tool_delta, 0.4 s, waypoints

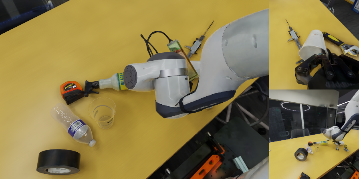R 215 776 515, 67 62 41, 41 15 -90, 11. Camera 829, 0 86 51, 100 0 0

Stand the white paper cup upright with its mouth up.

R500495464500483517501
